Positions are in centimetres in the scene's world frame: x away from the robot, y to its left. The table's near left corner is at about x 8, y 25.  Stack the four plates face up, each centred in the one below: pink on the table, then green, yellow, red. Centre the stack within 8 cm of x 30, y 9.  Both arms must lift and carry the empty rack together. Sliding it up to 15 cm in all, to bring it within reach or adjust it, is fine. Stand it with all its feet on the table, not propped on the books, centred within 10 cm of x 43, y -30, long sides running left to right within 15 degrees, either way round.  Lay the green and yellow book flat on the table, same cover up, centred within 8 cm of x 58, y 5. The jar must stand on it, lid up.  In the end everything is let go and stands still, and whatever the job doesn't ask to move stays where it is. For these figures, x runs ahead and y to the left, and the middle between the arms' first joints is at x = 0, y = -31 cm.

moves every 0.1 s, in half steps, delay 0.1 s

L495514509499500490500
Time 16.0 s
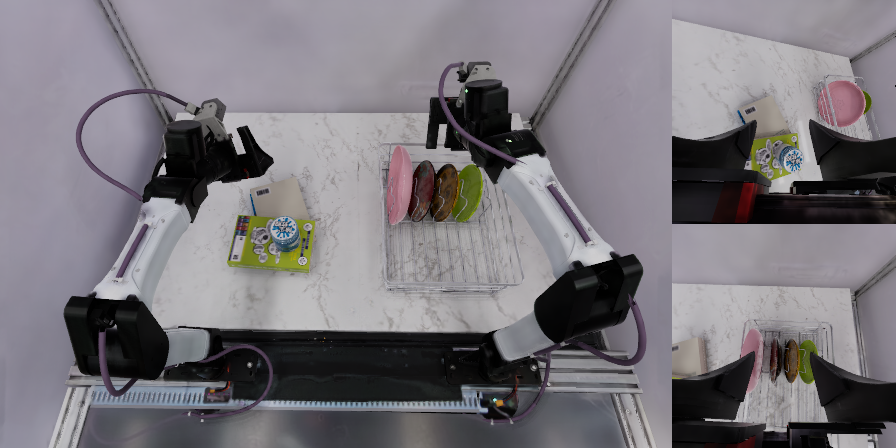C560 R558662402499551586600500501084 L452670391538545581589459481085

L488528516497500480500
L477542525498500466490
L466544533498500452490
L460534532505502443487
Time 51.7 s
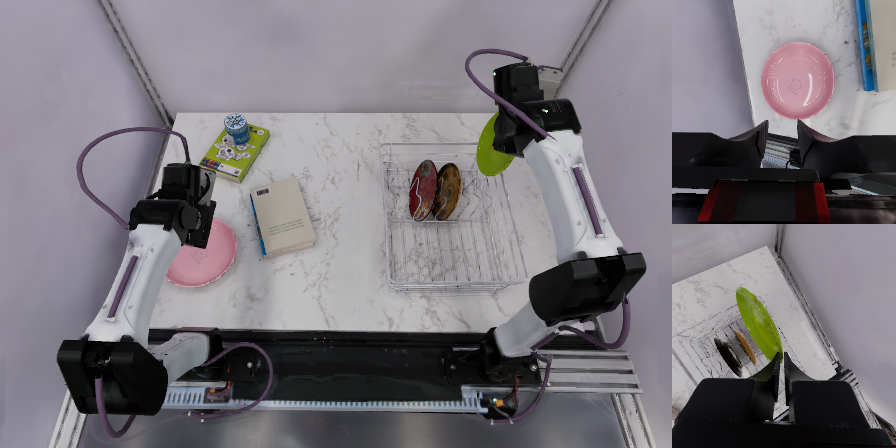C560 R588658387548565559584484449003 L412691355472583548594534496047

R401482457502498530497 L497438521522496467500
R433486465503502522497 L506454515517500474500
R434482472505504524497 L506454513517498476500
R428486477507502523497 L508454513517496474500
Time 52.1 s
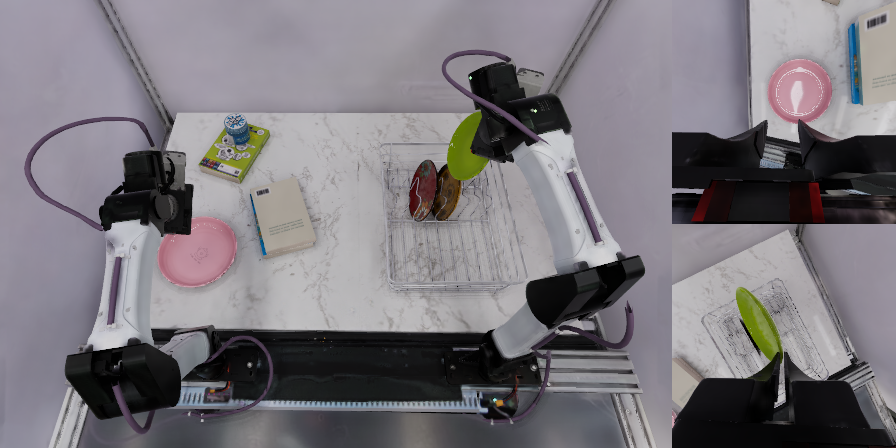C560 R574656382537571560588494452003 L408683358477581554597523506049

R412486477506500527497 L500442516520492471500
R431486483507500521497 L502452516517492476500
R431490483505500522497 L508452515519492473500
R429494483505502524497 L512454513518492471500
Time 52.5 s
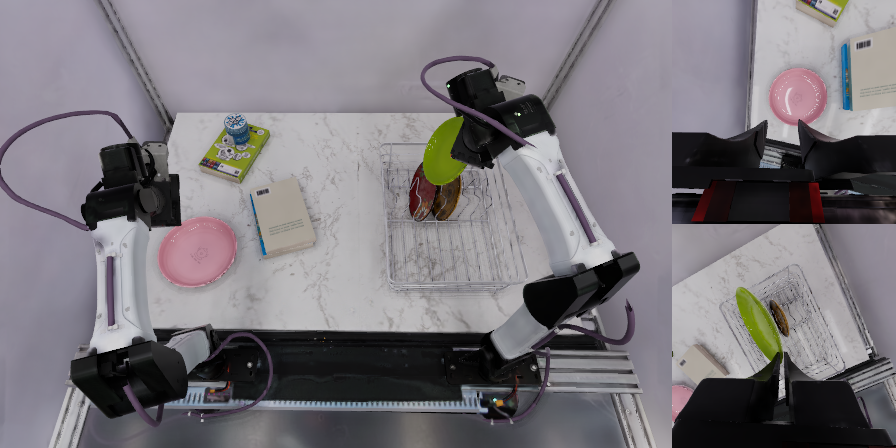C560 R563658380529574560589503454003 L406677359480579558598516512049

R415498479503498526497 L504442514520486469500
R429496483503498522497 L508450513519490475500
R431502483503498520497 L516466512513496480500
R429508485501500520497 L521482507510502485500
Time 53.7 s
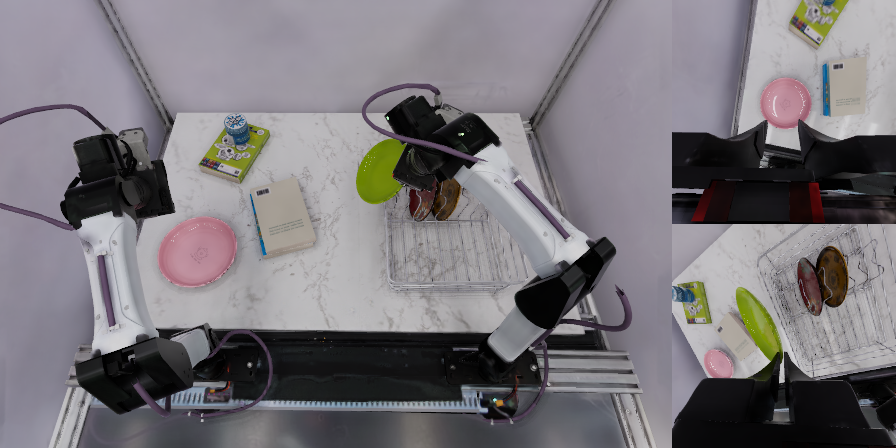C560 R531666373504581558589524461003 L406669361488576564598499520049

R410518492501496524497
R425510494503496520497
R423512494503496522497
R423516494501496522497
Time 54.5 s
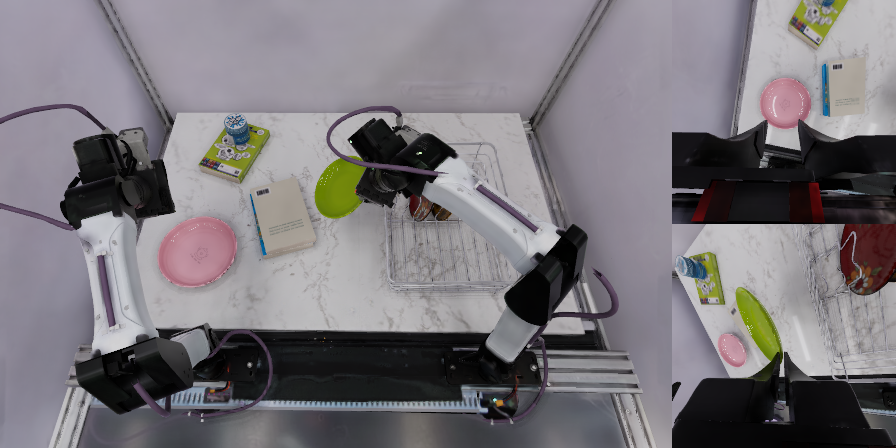C560 R510676369488583555587535466003 L406669361488575565598499519049

R406516492501494526497
R422512492501494520497
R420514492501494522497
R416512493501494524497
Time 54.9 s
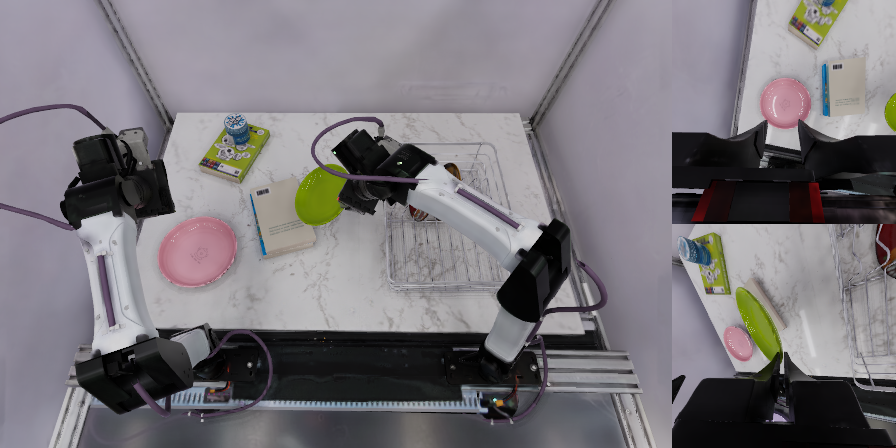C560 R500681368480583553586541468003 L406669361488575565598499519049

R404516491501494526497
R420510492501494522497
R418510493501494522497
R416510493499496524497
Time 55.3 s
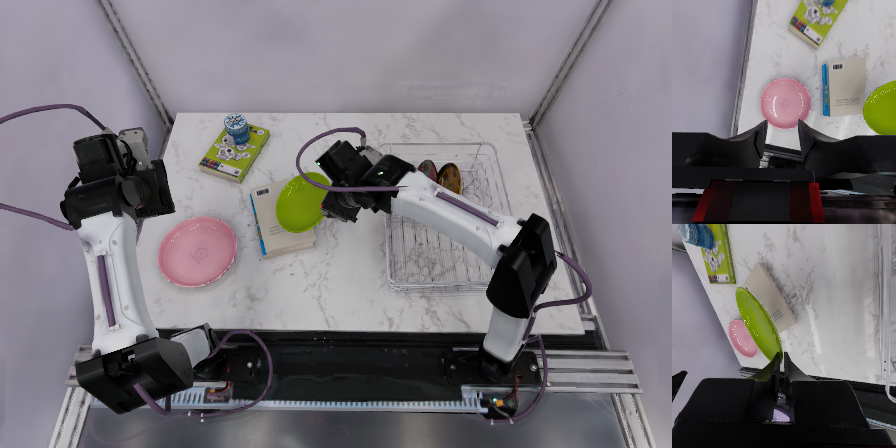C560 R490687366473582550584546470003 L406669361488575564598499520049

R402512493499494526497
R418508491499494522497
R416508489499494522497
R414502491501496524497
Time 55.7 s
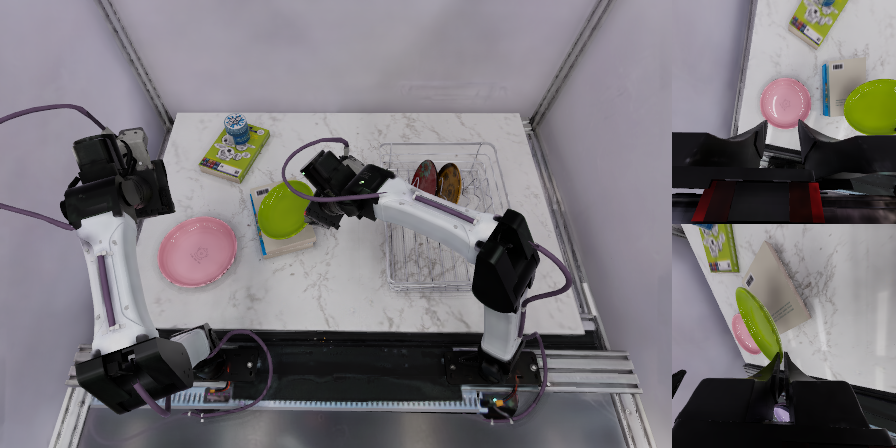C560 R480692365466582547581551471003 L406669361488575564598499520049

R400506491500494528497
R416498493501494524497
R412496491499494526497
R407488496502496528497
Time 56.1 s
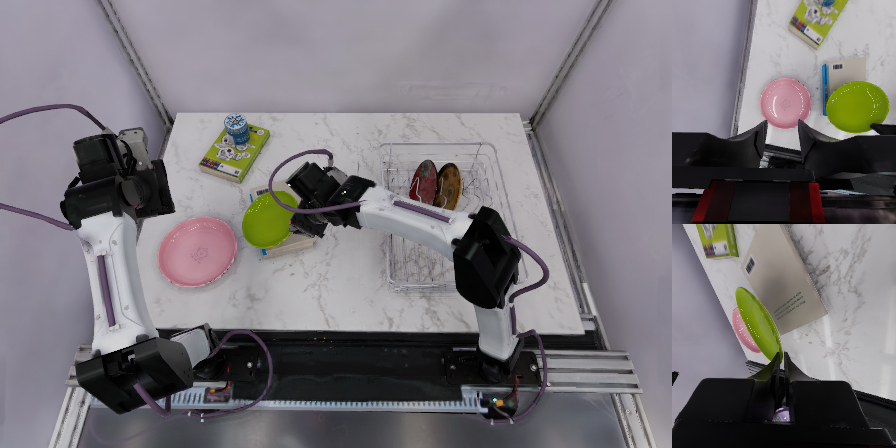C560 R471700363461581543580554472003 L406669361488575564598499520049

R393488496502496532497
R407480496502496528497
R402476495502496530497
R399470497502496532497
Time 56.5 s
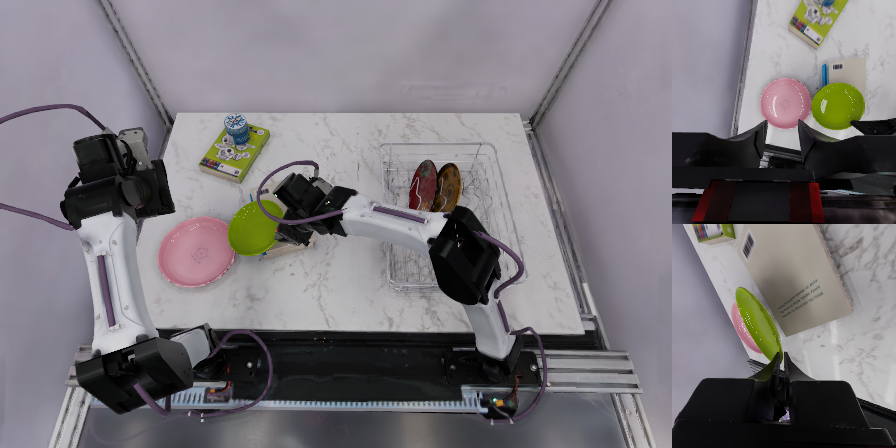C560 R461707362456580540577557472003 L406669361488575564598499520049

R385472499503496536497
R405470498502496530497
R404476493500496528497
R402476493500496530497
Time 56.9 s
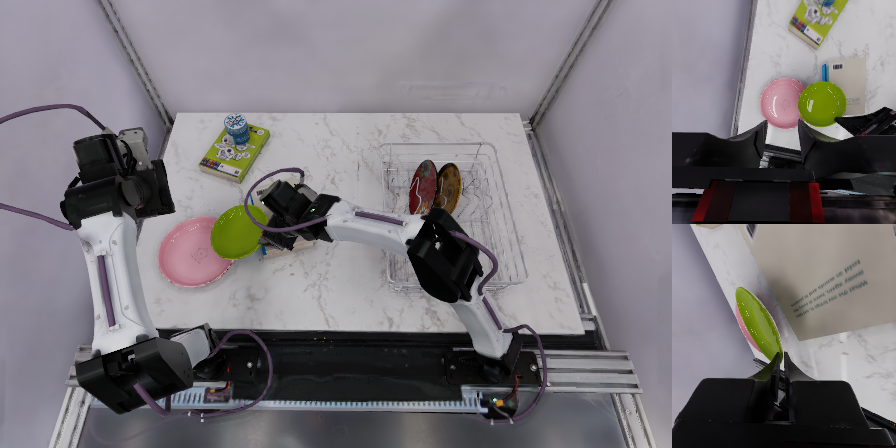C560 R451712361449578537573562471003 L406669361488575564598499520049

R391472496500496534497
R406470494502496530497
R414470493502496528497
R423462494501496526497
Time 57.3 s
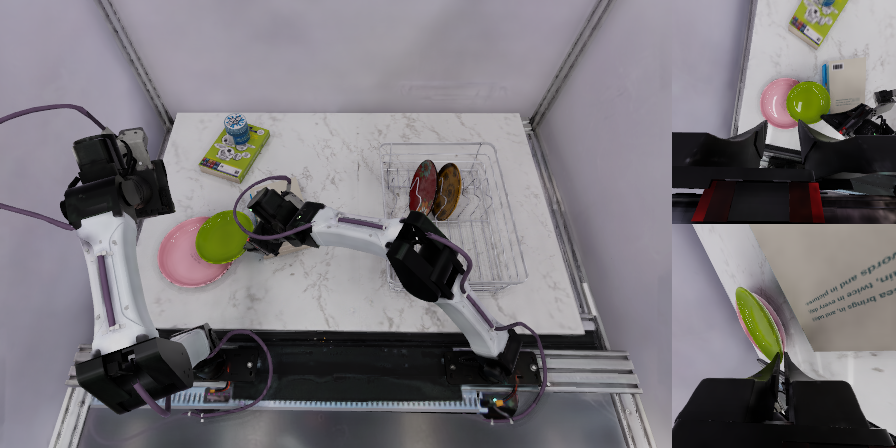C560 R441717361444575535570565471003 L406669361488575564598499520049

R423454498502496528497
R429454497503496526497
R437456494503496524497
R443454493503498522497
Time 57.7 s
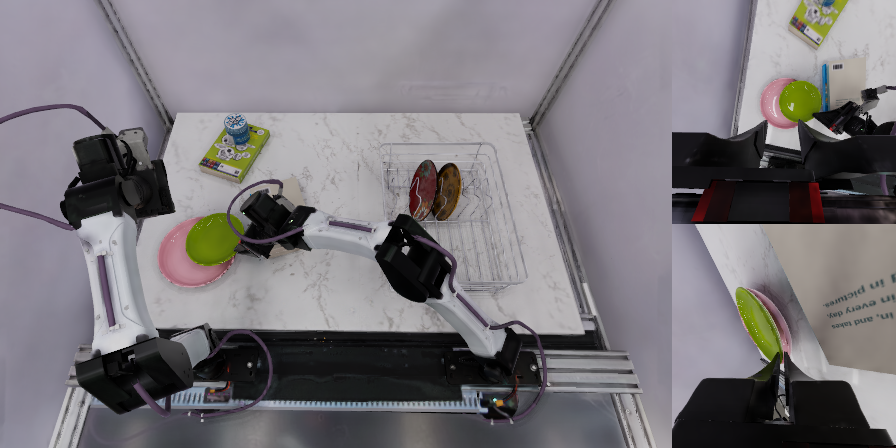C560 R435719361440573533567568470003 L406669361488575564598499520049

R445452493503498520497
R447450493503498520497
R449450493503496520497
R453454492503496520497
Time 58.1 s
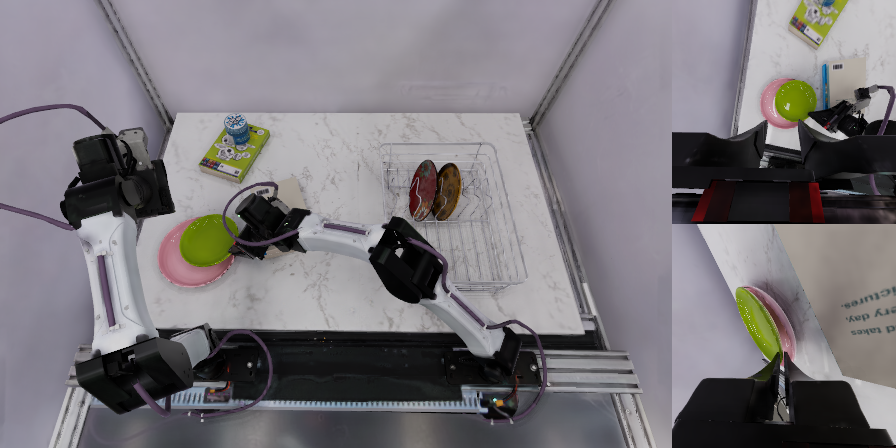C560 R431720360439572533565570470003 L406669361488575564598499520049

R457454494502496518497
R461452493504498518497
R463446495504498518497
R467444494504498518497
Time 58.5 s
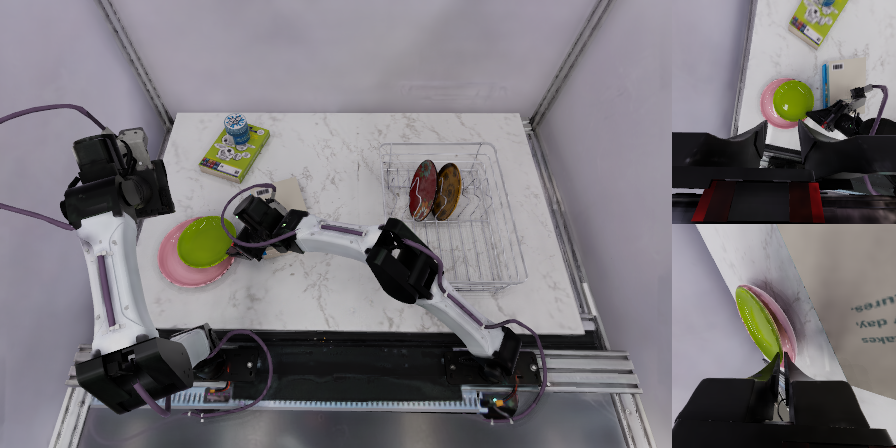C560 R430722360438571532565570469003 L406669361488575564598499520049

R467444494504498516497
R467444496506498515497
R469448496506498515497
R479464497504498512497
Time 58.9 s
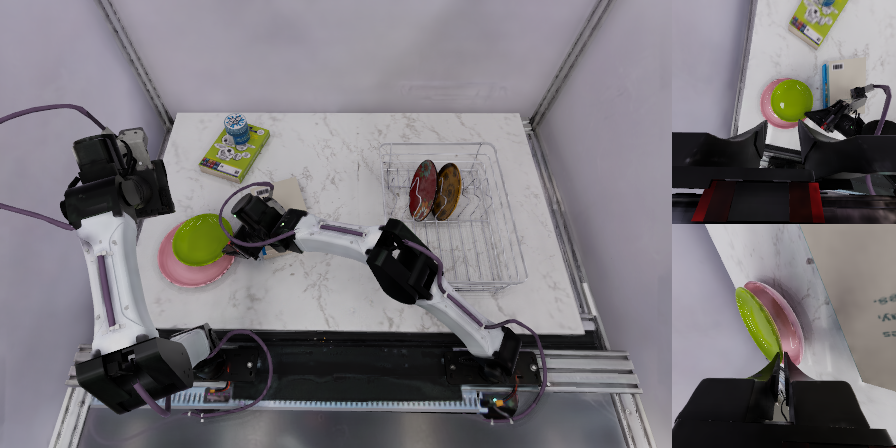C560 R427718360435569533562573471003 L406669361488575564598499520049

R492484497
R500490502
R503492506
R503492504
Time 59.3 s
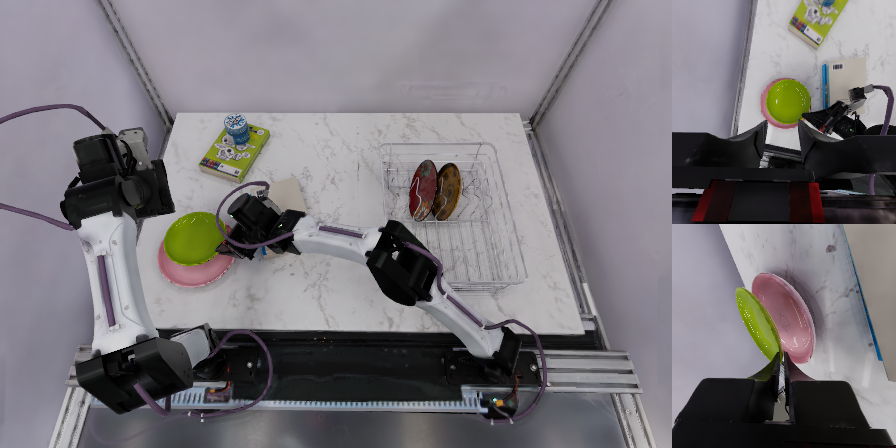C560 R425716359432566532560575472003 L406669361488575564598499520049

R504506497499500496497
R505518493499500490497
R506534485496500484497
R507552479495500478497
R509576479493500479497
R515596478493500477497
R517584488495502478514
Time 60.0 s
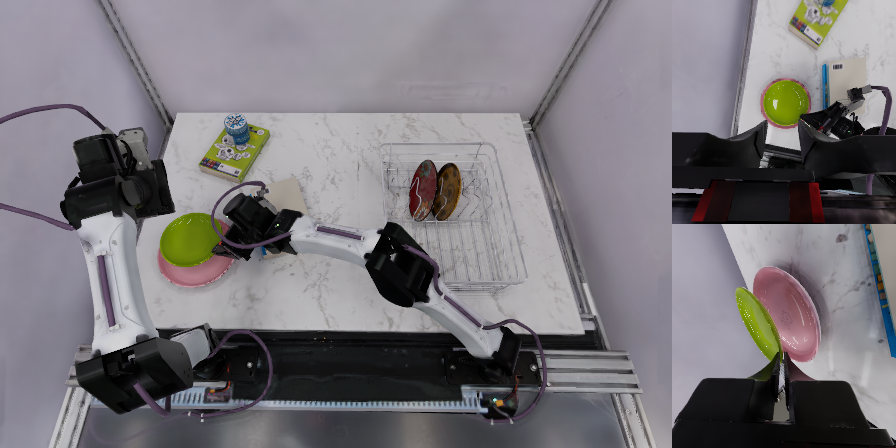C560 R424716357433567531561574472003 L406669361488575564598499520049

R514560496496502482511
R514542500498502486510
R512534498498502486500
R527530492498502486500
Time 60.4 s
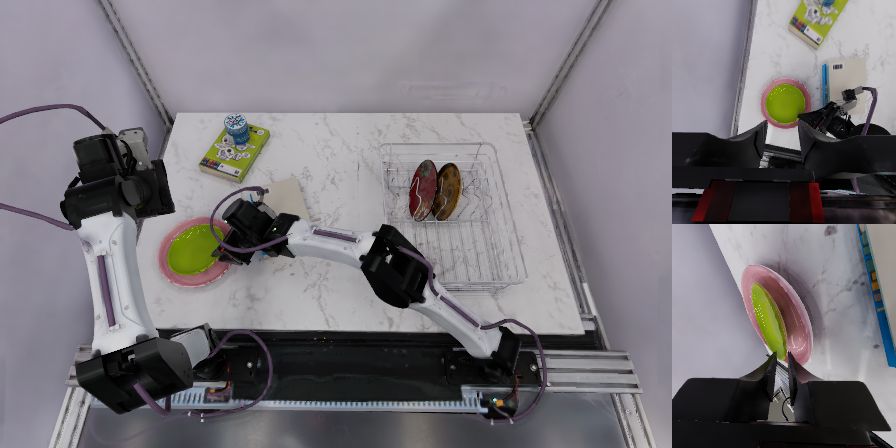C560 R423720357434569530563573471014 L406669361488575564598499520049

R537520487498502486500
R560504484498504482505
R577478484499504480505
R589444498503504477505
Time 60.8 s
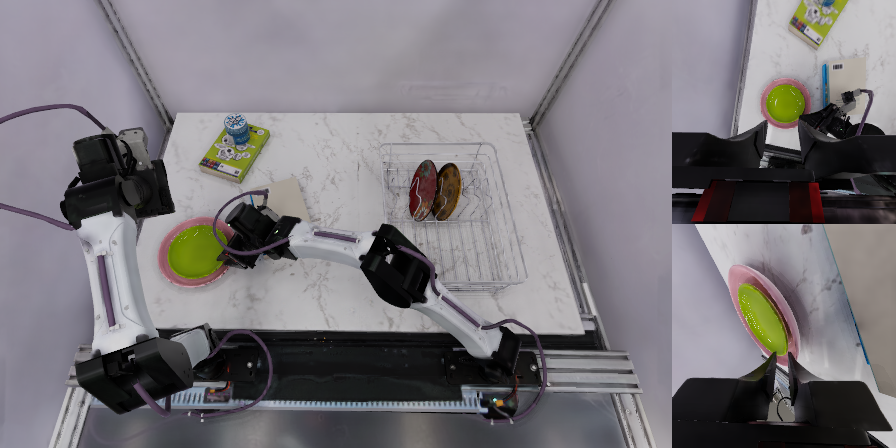C560 R427723355437572529566569470017 L406669361488575564598499520049

R596432511505506473500
R603454515504506467500
R619488518502506457500
R632510523499506450500
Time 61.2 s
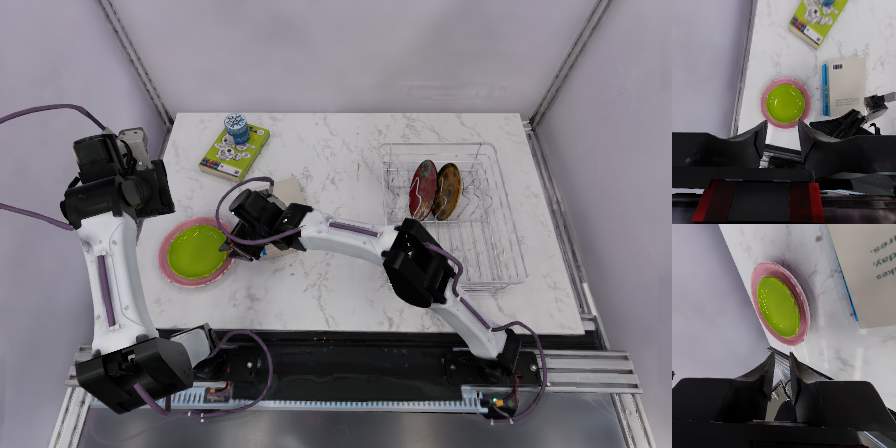C560 R433707355438572531566570471020 L406669361488575564598499520049

R640516520499506446500
R642506518499506446500
R641492514501506447500
R639482514501504449500
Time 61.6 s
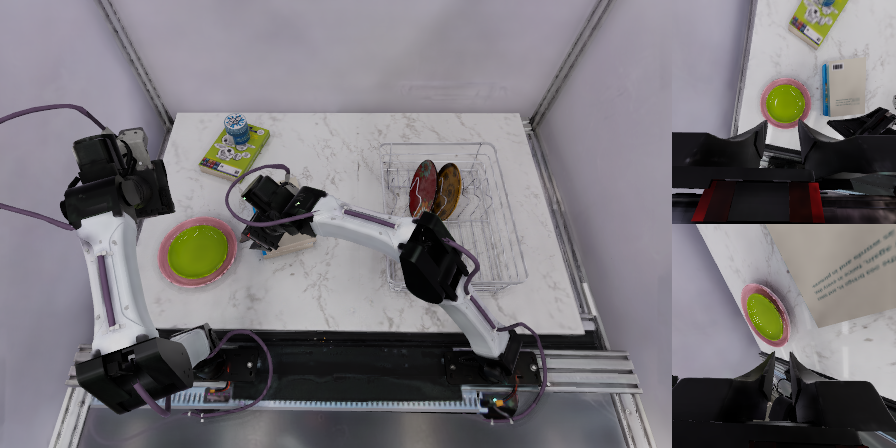C560 R446705359450581533575559469020 L406669361488575564598499520049

R612486509501504460500
R610482510501504462500
R616482509501504460500
R628478509502504455500
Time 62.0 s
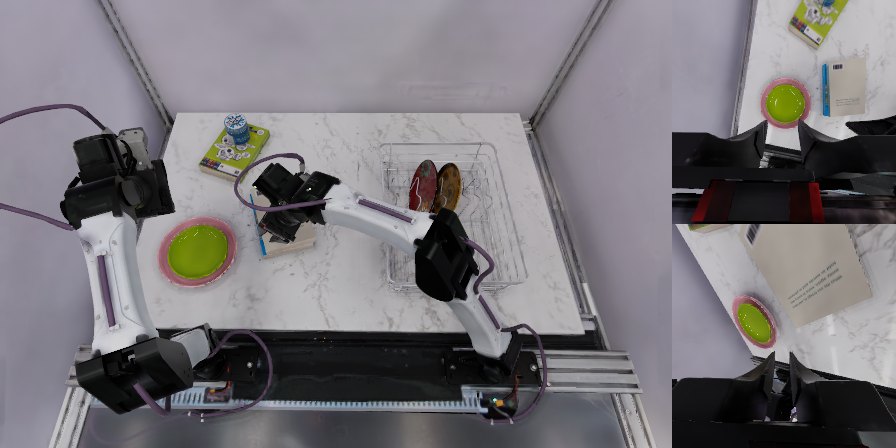C560 R457701361461586534580549467020 L406669361488575565598499520049

R610480508501504464500
R616476509501504462505
R620478506501506462505
R632476507500506456500
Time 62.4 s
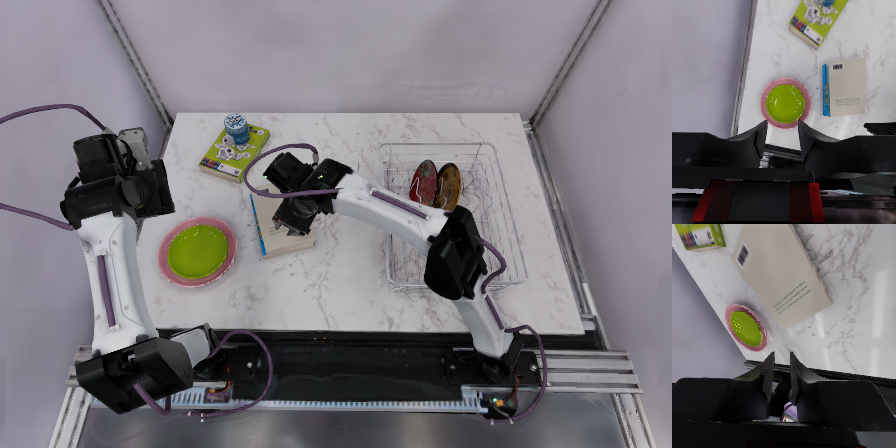C560 R467697363470589535584542465022 L406669361488575565598499520049

R615484503501504462500
R619480502501504462500
R623480500499504460500
R637480500498506456500
